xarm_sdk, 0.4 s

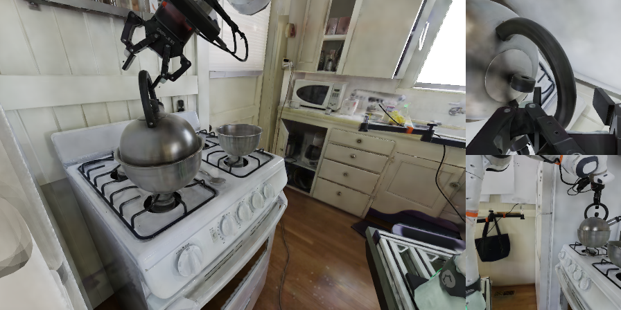R 755 53 302, 53 33 -78, 65 44 63, 58. Camera 401 392 331, 32 -84 -43, -93 -37 4
arm.set_servo_cartesian([755.0, 53.0, 302.1, 141.3, 0.8, 123.4])
arm.set_gripper_position(561)

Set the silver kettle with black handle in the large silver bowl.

arm.set_servo_cartesian([707.2, 24.6, 379.5, 141.4, 0.7, 123.2])
arm.set_gripper_position(847)
